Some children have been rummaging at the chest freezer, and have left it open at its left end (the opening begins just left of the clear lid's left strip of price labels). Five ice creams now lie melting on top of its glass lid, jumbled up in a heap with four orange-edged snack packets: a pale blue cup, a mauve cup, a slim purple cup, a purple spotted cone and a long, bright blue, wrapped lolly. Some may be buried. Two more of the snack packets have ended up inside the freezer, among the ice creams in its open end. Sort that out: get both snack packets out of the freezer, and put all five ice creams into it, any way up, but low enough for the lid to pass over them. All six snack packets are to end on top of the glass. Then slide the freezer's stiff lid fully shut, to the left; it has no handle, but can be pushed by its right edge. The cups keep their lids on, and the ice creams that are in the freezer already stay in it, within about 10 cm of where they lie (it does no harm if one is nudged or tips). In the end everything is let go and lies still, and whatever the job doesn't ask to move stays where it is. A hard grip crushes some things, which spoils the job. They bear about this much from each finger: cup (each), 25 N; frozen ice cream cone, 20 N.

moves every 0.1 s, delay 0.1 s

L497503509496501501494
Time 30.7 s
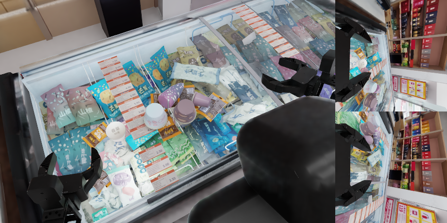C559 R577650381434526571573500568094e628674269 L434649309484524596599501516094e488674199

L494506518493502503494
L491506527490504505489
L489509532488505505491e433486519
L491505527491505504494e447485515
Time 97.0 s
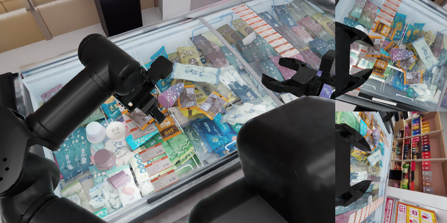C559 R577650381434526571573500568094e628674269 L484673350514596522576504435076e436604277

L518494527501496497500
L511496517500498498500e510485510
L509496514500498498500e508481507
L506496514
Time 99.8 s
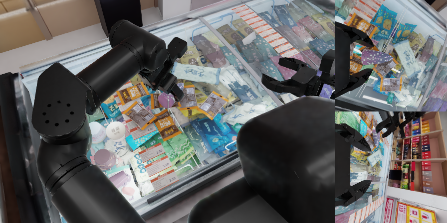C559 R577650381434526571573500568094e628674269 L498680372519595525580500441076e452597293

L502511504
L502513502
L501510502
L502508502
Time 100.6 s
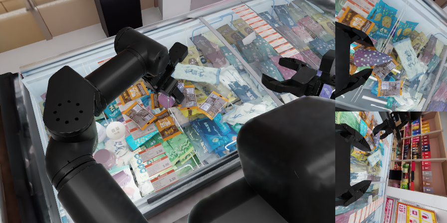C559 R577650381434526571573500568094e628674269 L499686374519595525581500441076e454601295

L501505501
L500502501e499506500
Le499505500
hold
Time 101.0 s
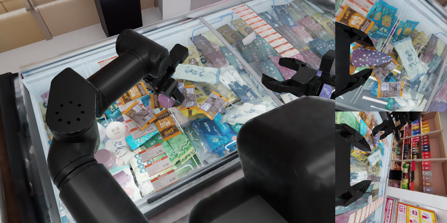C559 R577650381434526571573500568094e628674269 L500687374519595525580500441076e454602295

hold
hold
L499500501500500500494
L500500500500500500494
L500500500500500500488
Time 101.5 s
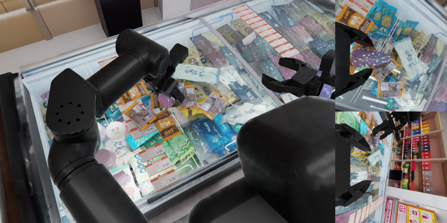C559 R577650381434526571573500568094e628674269 L499687374518595525581500441073e454603295

L501501499500500500488
L501501499500500500488
L501500499500500499488
L500500500500500500488
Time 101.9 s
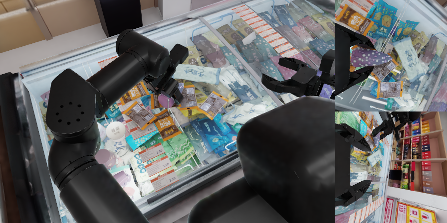C559 R577650381434526571573500568094e628674269 L499687374519595525581500441058e454603295

L500500500500500500488
L500500500500500500494
L500500500500500500494
L500491500500500500494
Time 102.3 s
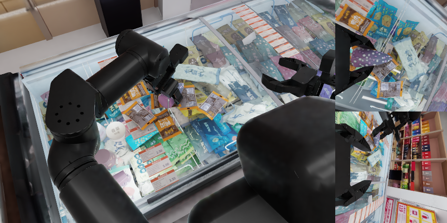C559 R577650381434526571573500568094e628674269 L499687374519595525581500441058e454602295

L500482500500500500504
L500469502
L500461502
L500473503
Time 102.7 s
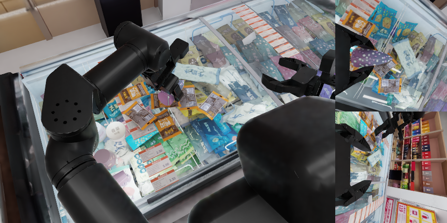C559 R577650381434526571573500568094e628674269 L499677373519595524581499441058e454599294

L500490503
hold
hold
L493501490500498499500
L485502480500495499500
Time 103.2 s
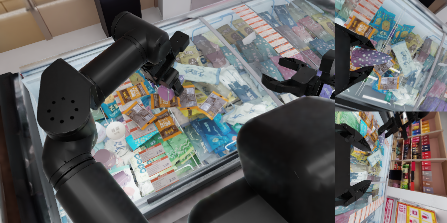C559 R577650381434526571573500568094e628674269 L499675373519595525581499442058e451596292

L479503474500494499500
L480503471500494498500
L479503471500494498500
L487501482500497499500
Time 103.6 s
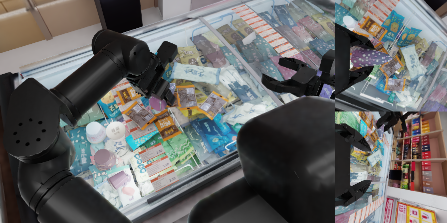C559 R577650381434526571573500568094e628674269 L489676361518595527586498450058e442599283

L488501482500497499500
L484501476500494498500
L477503472500493498500
L487503482500496499500
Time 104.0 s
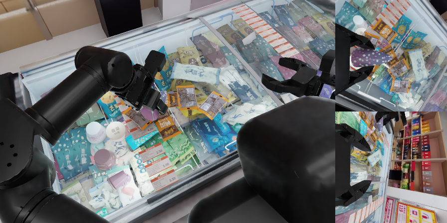C559 R577650381434526571573500568094e628674269 L483677352518594528590496456058e434600274

L487503481500496499500
L483502475501495498500
L476504471500494499500
L487503481500496499500
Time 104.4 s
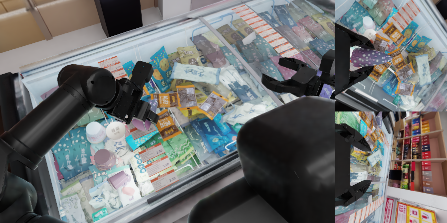C559 R577650381434526571573500568094e628674269 L475678343517594530593495463058e428602262

L488502482500496499500
L483503475500495498500
L477504471500493498500
L486503481500496499500
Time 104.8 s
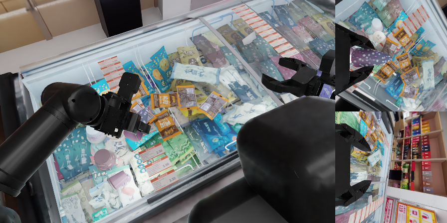C559 R577650381434526571573500568094e628674269 L469679334517594531595493470058e424604251

L488502481500496499500
L483502475500495498500
L477503471500493498500
L486502482500496499500
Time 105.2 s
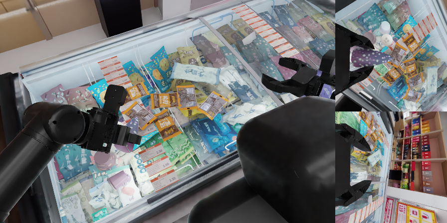C559 R577650381434526571573500568094e628674269 L462680324517593532597491477058e422605238

L487502482500496499500e499508476
L482502476501495499500e501508466
L477504471501494499500
L487502482500496499500
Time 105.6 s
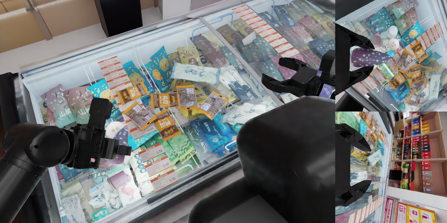C559 R577650381434526571573500568094e628674269 L455681315516593534598489483058e422607225

L487502482500496499500
L482502476500495498500
L477504471500493498500
L486502483500495499500
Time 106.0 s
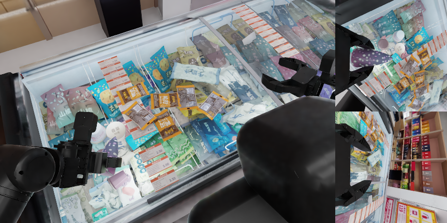C559 R577650381434526571573500568094e628674269 L448683306516593534599486490058e424608213

L487507483500495499500
L484512478501494498500
L480516472500492498500
L489510483500495498500
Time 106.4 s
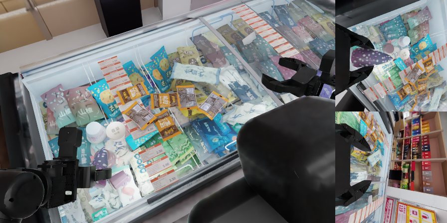C559 R577650381434526571573500568094e628674269 L441686298515592536599484499058e428608203

L492516487500495498500
L490525487500493498500
L489532481499491497500
L494520488500494498500
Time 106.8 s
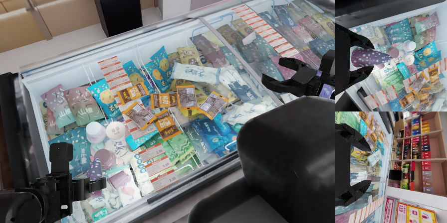C559 R577650381434526571573500568094e628674269 L438695293514591538598481508058e431608197

L497523492499495498500
L498530497500494498500e498498504
L498536494499494497500
L499525495499496498500
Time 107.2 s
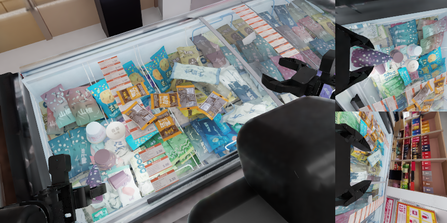C559 R577650381434526571573500568094e628674269 L436706291514591540596478516058e431609196

L499520497499497499500
L499519499500497499500
L500519498500497499500
L500516498
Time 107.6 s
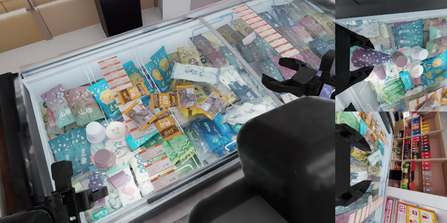C559 R577650381434526571573500568094e628674269 L436713290514590540595476520058e430609198

L500512499500498499500
L500509499
L500508499
L500507500500499500500
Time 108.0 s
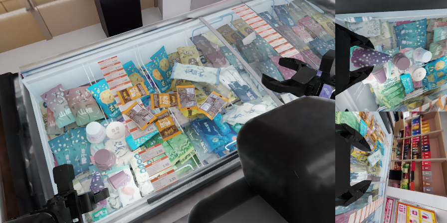C559 R577650381434526571573500568094e628674269 L436717290514590541595476522058e430610199

L499507500
L500507499500499499500
L500507499
L499504500
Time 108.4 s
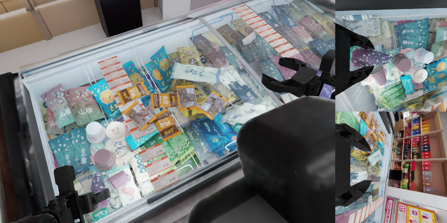C559 R577650381434526571573500568094e628674269 L436720290514590541594475523058e429611200

hold
hold
hold
R493502503498499496500 L500500500500499500516
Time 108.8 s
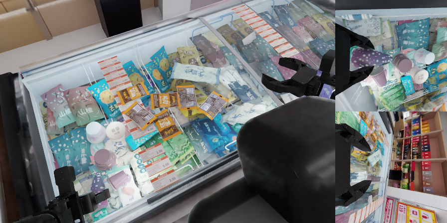C559 R577650381434526571573500568094e629674272 L436720290514590541594475523058e429611200

R486504507497499492500 L500500500500499500516
R475501510496497488500 L501499500500500500513
R469504513494496484500e513492586 L501498499500500500505
R466500514495495483500e527473589 L500487499
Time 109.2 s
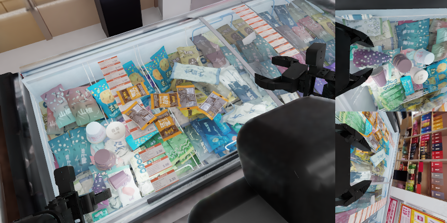C559 R569653385439544566571493570094e634671290 L436720290514590541594475523073e430611199

R469502515494495484500 L499476498
R475505516493496483500e536436585 L497466500
R476504516492496482500e530428585 L498463500
R478503517492496481500e525420580 L497462500
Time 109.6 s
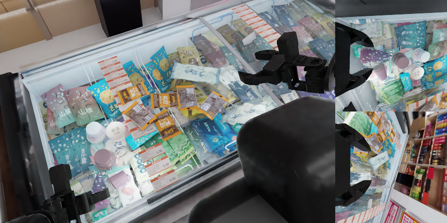C559 R558655388441555560565487575094e642658315 L436709289514590540594475524073e432608195

R490503514493499486500e520434554 L498476501
R494505515494500488500e511442540 L497476500
R485507511494497489500 L499469497
R481505510495496489500 L496462498
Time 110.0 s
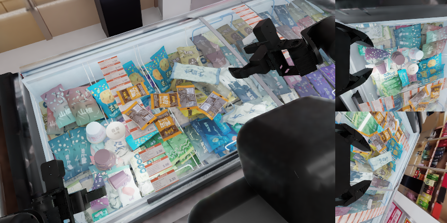C559 R552657393451570552559483579094e646637335 L436697288514590540594474524073e434606192

R488502507497498493500e490473522 L497476500
R488502507497498494500e487477520 L496477498e504491495
R486506509495497491500 L497470493e506488493
R481506510494495490500 L495464492
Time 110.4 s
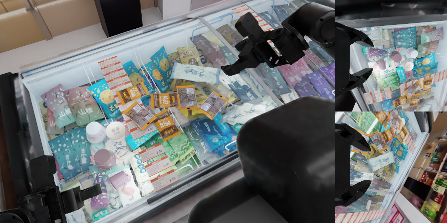C559 R546659396458578545554481582094e638627345 L435686286514590541594474524073e436604188

R488502507497497494500 L497478495
R489502507497498494500e484480514 L495478493
R486507507495496491500e476476517 L496472487
R483507510495496490500 L492466486
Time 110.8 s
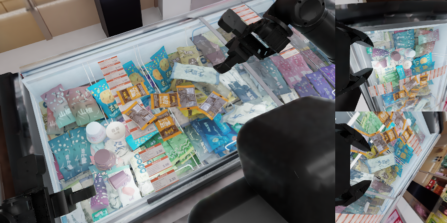C559 R540661398464585538547481586094e627621353 L434675282515590540594474523073e439601185

R491504506497498494500 L494479492
R489508508495496492500 L496492499
R483515510491493488500e464456513
R480515511491493486500
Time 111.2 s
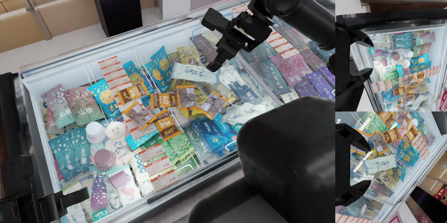C559 R533666400473593526537485592094e614611358 L433670280514590541594475523073e441600183

R483517513492493486500 Le500494501
R486520510491493487500 Le500494501
R489519507492494489500e455472498
R492516508494495490500e461475495
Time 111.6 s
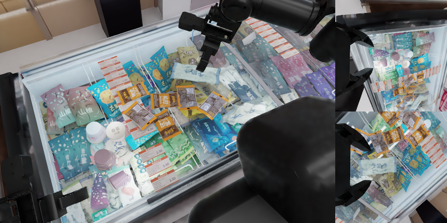C559 R525674403486599510525493597094e596599360 L433670280514590541594475524073e441599183

R499512511496497492500
R499510507497498494500
R499508505498498496500
R498507503498498497500
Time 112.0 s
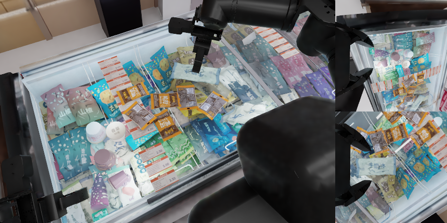C559 R524678405495600504520497598094e584594358 L433670280514590541594475524073e441599183

R499506504498499497500e484495496
R498505503498499497500e484495495
R500504505499499497500
R499505504499499498500
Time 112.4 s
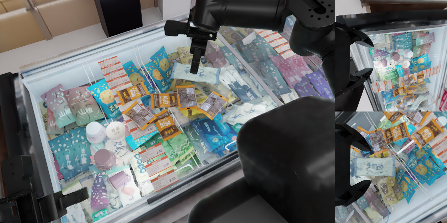C559 R523680406499600501518499598094e578594357 L433670280514590541594475524073e441599183

R499504502499499498500
R500503501
hold
hold
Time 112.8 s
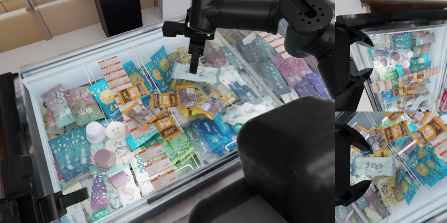C559 R523681406500600500517500598094e575595356 L433670280514590541594475524073e441599183

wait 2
R502512501
R504522501
R504517500
R501513499
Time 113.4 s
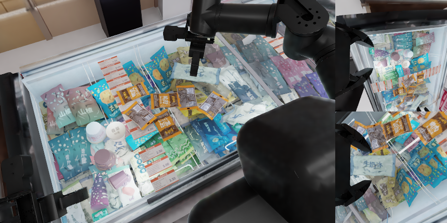C559 R524687407501600500517500599094e575598356 L433670280514590541594475524073e441599183

R499514500
R500516499
R499513499
R499510499
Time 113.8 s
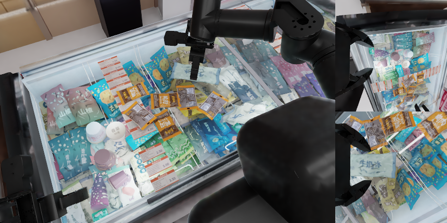C559 R524693407501600500517500598094e575601357 L433670280514590541594475524073e441599183

R499508499
R499506500
R499506500
R499506500
